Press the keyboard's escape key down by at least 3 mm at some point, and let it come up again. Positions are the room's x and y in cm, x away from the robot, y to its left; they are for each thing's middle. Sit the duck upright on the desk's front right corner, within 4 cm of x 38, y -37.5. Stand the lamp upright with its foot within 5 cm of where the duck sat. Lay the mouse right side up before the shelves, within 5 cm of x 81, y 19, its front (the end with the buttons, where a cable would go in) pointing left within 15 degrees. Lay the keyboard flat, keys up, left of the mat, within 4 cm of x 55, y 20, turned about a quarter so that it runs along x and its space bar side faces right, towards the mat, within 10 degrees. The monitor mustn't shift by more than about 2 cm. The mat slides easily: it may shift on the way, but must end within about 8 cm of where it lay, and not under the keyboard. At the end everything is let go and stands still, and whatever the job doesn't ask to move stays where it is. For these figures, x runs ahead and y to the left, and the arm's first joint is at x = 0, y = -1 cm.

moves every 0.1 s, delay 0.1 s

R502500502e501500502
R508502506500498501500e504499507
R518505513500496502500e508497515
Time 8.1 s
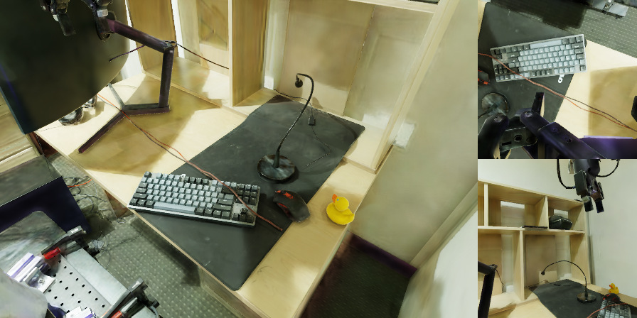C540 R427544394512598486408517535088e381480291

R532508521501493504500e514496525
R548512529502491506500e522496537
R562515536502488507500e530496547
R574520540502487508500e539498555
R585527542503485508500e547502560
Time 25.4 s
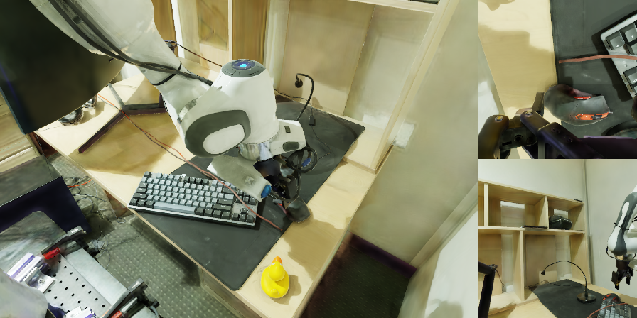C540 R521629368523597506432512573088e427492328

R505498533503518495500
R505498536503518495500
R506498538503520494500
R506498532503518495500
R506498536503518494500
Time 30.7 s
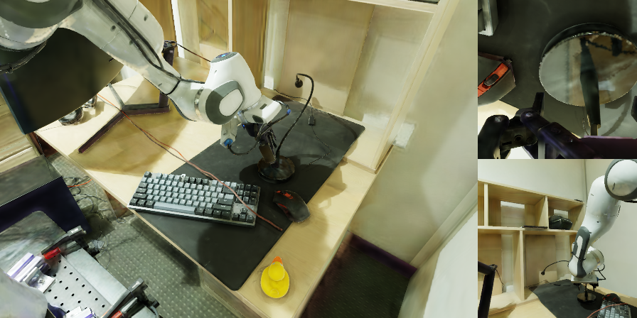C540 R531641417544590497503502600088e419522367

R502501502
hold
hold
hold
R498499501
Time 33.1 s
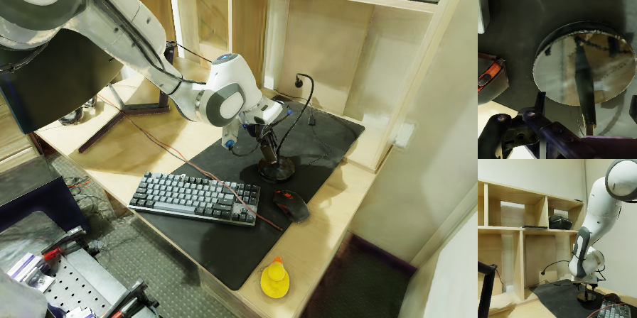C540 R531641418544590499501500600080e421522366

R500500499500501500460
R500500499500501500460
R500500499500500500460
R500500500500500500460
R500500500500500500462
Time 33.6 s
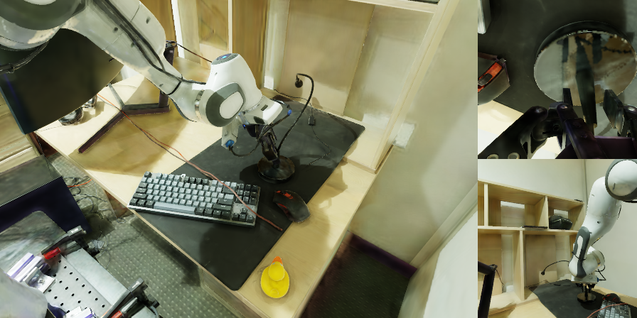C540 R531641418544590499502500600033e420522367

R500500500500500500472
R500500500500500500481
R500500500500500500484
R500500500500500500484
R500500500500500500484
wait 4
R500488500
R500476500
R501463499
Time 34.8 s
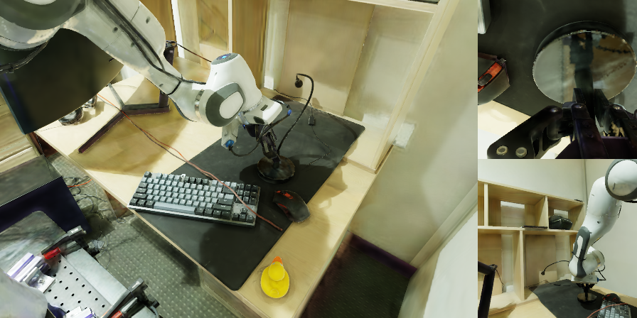C540 R531641418544590499502500600016e420521366

R502451500
R510444496501498499490
R517444490501495499490
R527456480501491499490
R534468471500489499490
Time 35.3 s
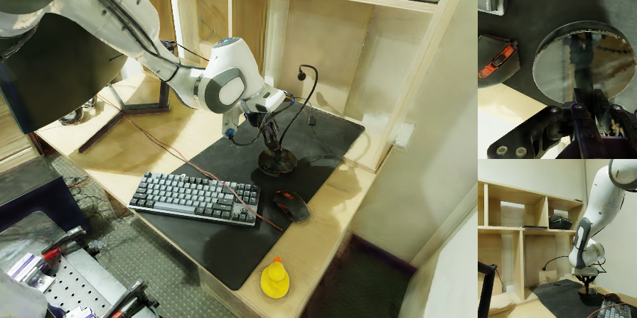C540 R532631416543590499501501600016e419516363

R539477468501488499490
R541482469502487498490
R542483474503486497490
R542481477503486497490
R532480489504489497490
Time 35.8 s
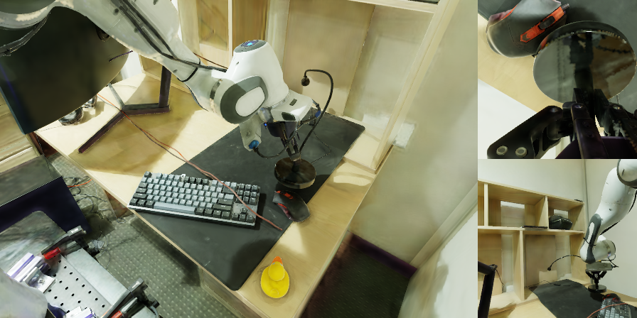C540 R544629400541591501490503599016e428512355

R533479489504489496490
R536478489505488496490
R541478485505487496490
R536478490504490496490
R540477487504490495490
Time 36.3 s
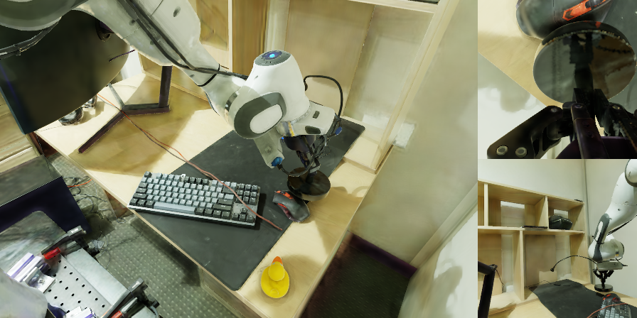C540 R552629390539592506478503598016e437511347

R542478487504489495490
R543479486505489495490
R544484485505489495490
R543489485504490495490
R537498493504493495490
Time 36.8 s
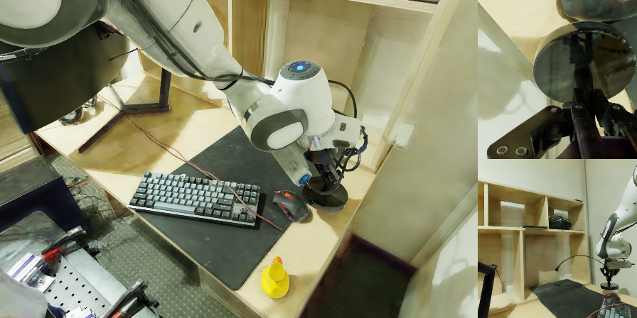C540 R561629380537592511467502594016e445512338

R532505500503496495490
R526511508503497495490
R523513512504498494490
R523506513504498494490
R523503511504499494490
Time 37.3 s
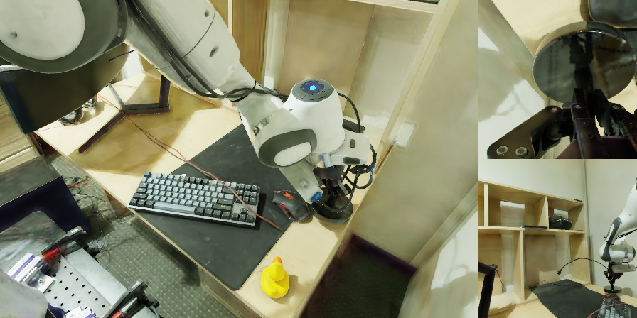C540 R564637377536592513463501593016e450515335

R524500509503499494490
R524498508503499494490
R523494509504499494490
R523494508504499494490
R521497507503499495490
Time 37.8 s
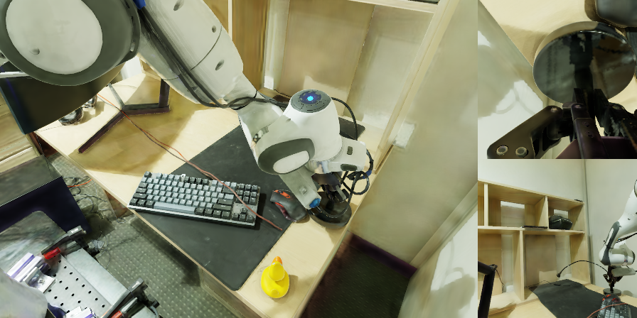C540 R564641377537592514463501593016e452519336

R521498507503499495490
R520501507503500495490
R519503506503500495490
R519504506503500495490
R518504505502499496490
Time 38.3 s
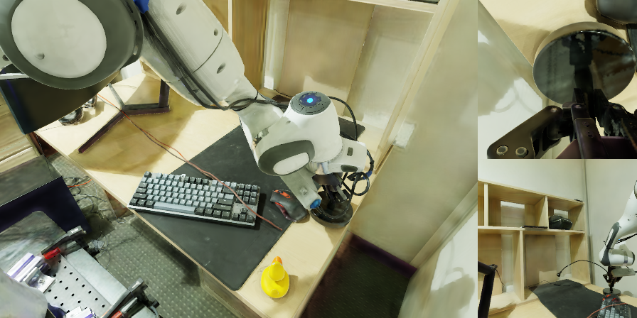C540 R565641378538592514463501593016e452520336

R517503505502499496490
R517503505502499496490
R516503505502499496490
R516503505502499496490
R515503504502499497490
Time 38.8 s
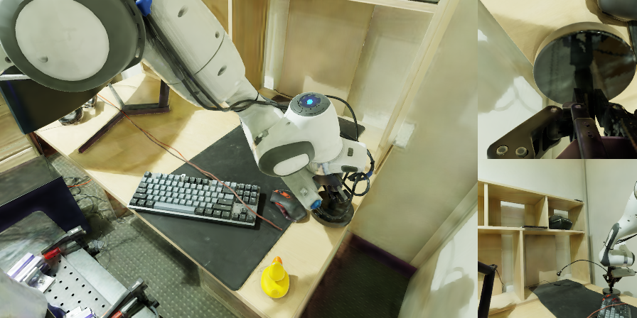C540 R567641378539591515463501593016e453520336

R511503503
R506503501
R503503501
R500503500
R500503500
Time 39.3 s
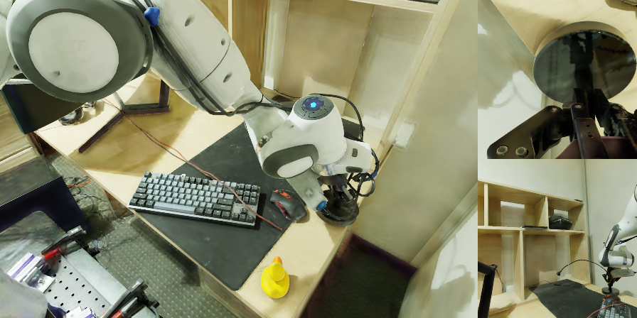C540 R570641379541590516462500593016e454523336

R499503500
R499502500500500500540
R499502500500500500540
R499502500500500500540
R499500500500500500540
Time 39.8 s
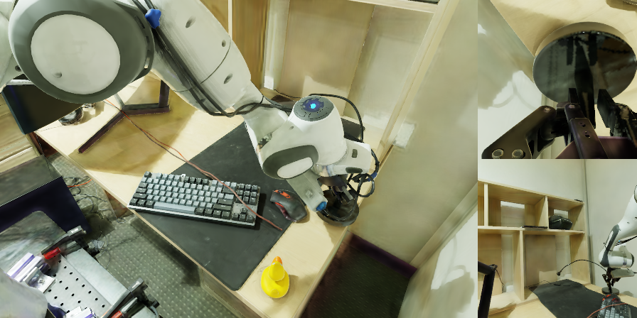C540 R570642379541590517462500593030e454523336

R493484497500500500540
R487469495500500500540
R473451491500500501536
R459438487499500501527
R455449487500507505519
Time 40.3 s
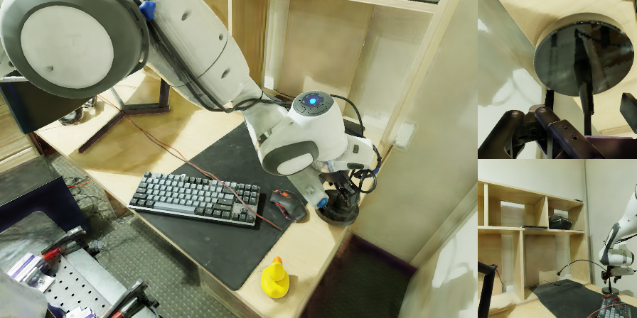C540 R570636379543589518462500593074e453520336

R455465487502515508510
R458484488504522511500
R462496490504525512500
R466502491504527512500
R468503492505528512500
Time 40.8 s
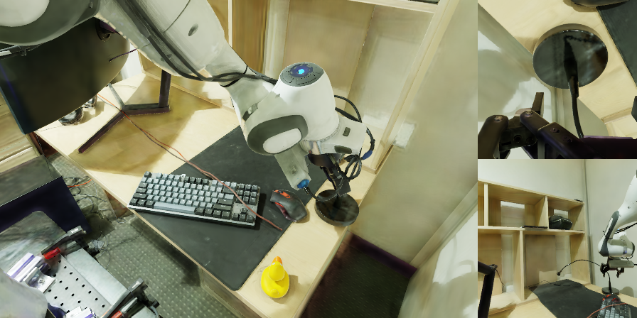C540 R561627378540591515479494598088e444509337

R469503493505528512500
R470503493505529512500
R470504493505529512500
R471504493505529512500
R471505493505529512500
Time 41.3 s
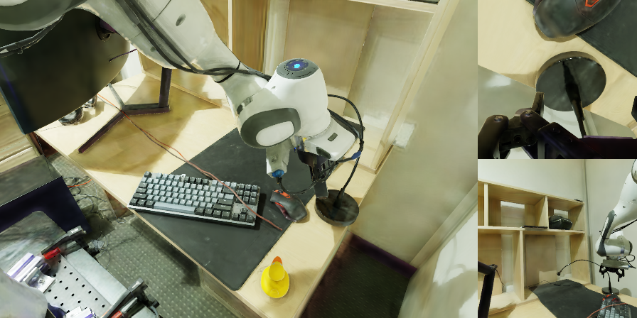C540 R554629379533594510512485598088e440509341

R472506493505529512500
R473507493505529512500
R473507493505529511500
R474507493504529511500
R474507493504528511500
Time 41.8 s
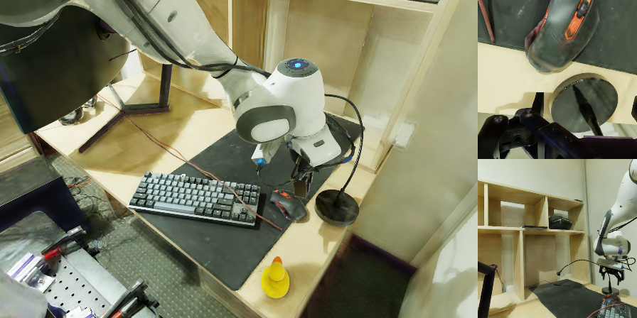C540 R548632380525597509544481588088e437509344

R478505493503522509500
R480504493502520509500
R481503492502518508500
R481503492502518508500
R482502492501516507500
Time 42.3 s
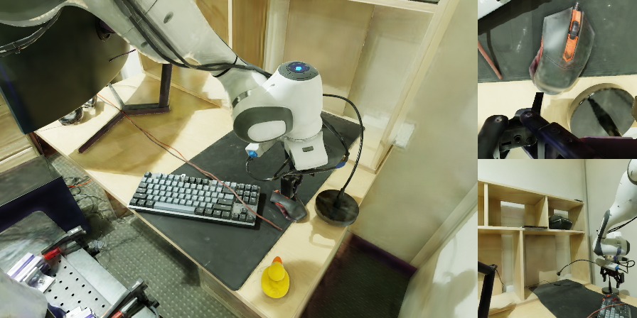C540 R543634380519598510564480575088e436509345

R481502492501516508500
R481502493501517508500
R483501493501515507500
R485500492500511505500
R487499492499508504500
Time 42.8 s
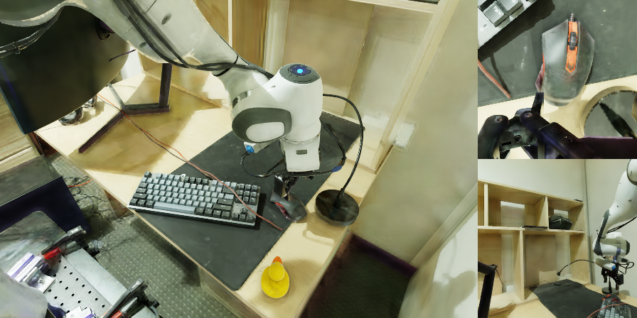C540 R541636380515598511574481564088e436509346

R488499492499506504500
R488498492499505504500
R488498492498505504500
R490498493499504503500
R492497496499503502500
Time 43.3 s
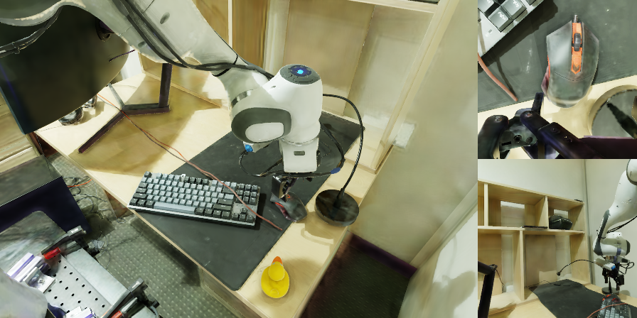C540 R539636379514599510578483561088e435509346

R494497498
R496497499
R498496499
R499497499
R500498499
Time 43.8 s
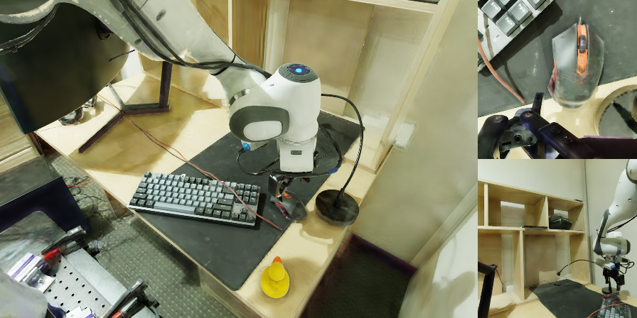C540 R538636379512599509579485559088e434508347

hold
hold
hold
hold
hold
R497510504
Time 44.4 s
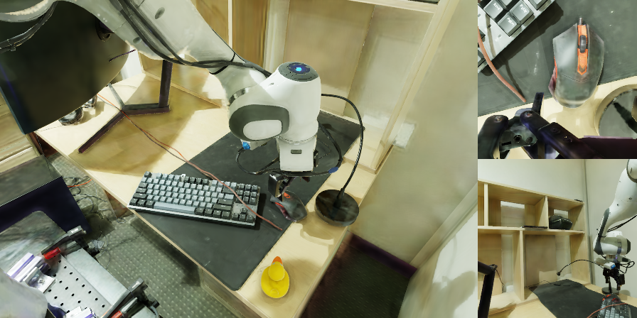C540 R538635378512599509579485559088e434508346

R494518509500502500500
R495527511
R499532511
R505531509
R510529508501502497500
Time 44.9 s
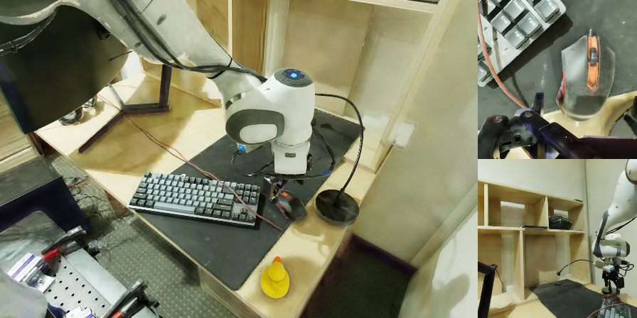C540 R534640380510599508579488560088e434509348

R513524508502502497500
R514521508502502497500
R515518508503502497500
R515517509503501497500
R514517509503501497500
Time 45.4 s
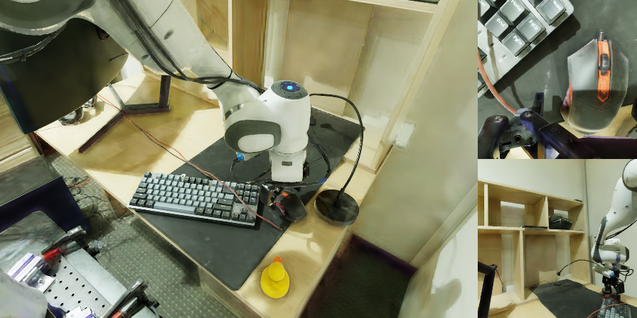C540 R533647380510599506580488559088e436513350

R514517509503501497500
R514515508503501497500
R513513508503501497500
R513510507502500497500
R513508507502500497500
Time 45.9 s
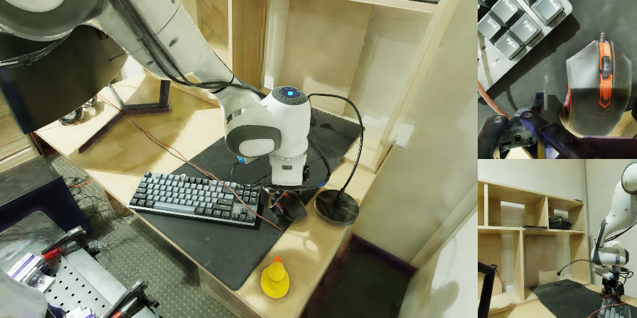C540 R534649380510599506580488559088e437515350

R512508507503500497500
R512508507503500497500
R510507505502500498500
R507506503
R504503502
